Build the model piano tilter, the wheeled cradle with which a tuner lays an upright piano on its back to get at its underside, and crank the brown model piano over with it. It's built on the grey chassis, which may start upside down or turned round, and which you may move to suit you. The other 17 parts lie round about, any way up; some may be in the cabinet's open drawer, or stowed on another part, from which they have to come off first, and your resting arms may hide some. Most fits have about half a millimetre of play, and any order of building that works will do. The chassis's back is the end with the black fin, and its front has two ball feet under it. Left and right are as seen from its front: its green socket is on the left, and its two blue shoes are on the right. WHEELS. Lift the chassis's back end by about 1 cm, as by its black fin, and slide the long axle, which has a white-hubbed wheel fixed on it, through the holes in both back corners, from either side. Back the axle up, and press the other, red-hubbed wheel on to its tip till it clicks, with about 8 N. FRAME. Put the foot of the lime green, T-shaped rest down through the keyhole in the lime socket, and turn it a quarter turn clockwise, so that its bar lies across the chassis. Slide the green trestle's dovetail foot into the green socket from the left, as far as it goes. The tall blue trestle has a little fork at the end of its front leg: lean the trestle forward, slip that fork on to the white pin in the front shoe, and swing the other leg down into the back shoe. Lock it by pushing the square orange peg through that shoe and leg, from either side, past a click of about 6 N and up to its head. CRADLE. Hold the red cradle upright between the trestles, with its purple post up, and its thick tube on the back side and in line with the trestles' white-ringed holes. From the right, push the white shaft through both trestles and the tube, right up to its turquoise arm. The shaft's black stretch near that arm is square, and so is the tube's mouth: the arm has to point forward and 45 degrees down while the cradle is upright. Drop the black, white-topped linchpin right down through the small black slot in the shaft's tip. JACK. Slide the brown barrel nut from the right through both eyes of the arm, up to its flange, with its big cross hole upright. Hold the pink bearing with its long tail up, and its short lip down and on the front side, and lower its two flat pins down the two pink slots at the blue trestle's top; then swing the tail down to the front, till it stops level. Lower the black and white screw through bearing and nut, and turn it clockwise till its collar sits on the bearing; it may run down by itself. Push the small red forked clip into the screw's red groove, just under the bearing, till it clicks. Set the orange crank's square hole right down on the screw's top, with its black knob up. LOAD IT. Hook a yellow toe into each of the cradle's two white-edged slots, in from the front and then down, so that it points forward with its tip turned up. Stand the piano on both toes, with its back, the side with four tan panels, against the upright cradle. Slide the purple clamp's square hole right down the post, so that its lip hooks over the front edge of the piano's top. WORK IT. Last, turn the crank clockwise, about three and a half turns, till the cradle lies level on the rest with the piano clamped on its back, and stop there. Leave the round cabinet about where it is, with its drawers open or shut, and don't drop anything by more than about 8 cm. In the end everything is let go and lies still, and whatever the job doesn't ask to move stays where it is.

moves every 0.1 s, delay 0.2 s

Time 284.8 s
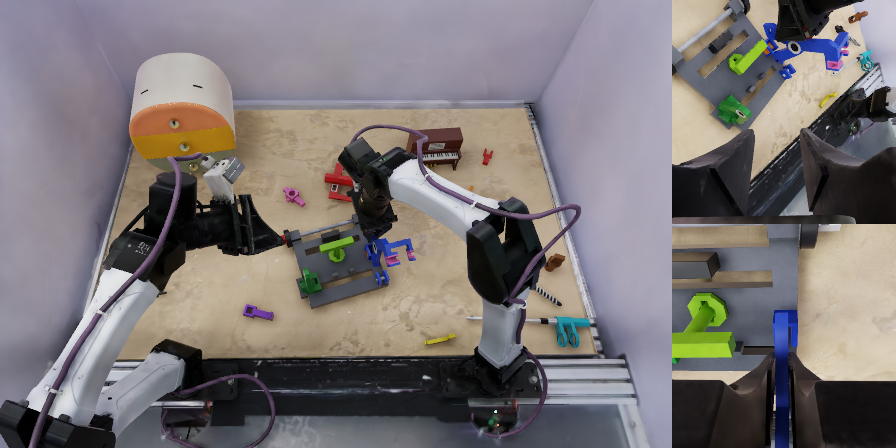C561 R516721365493599515596502528010 L473680347574548547566434463038

R503494497 L500497500
R503494497 L500497500
R503496498 L500498500
R503499498
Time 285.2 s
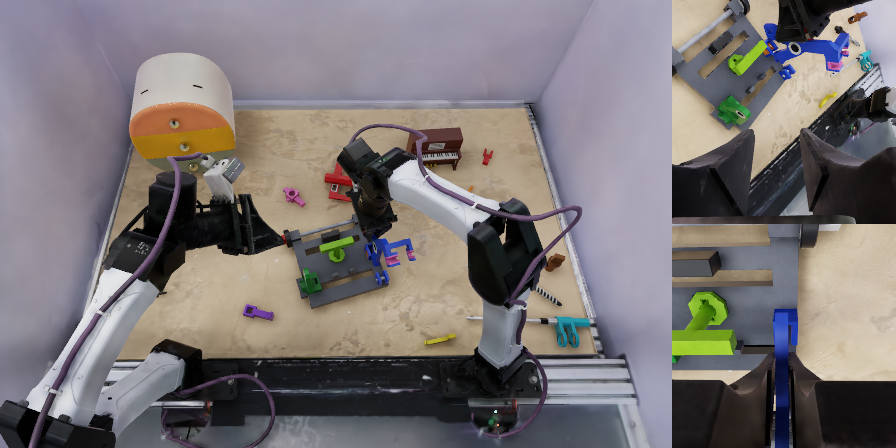C561 R516720364494598517596501528010 L473680347574548547566434463038

hold
hold
hold
hold
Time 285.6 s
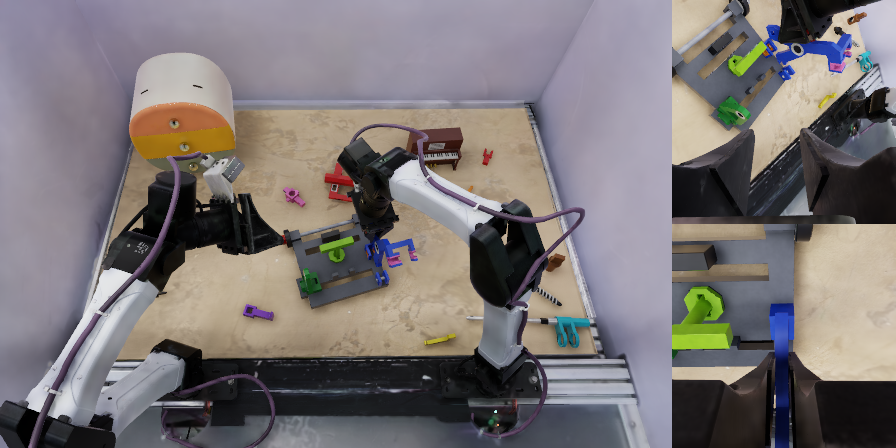C561 R517719364495599516596500529010 L473679347574547547566434463038

hold
R500501499
R501502496501500501491
R501502495
R501503495
R500503497
R499505498
R500506498
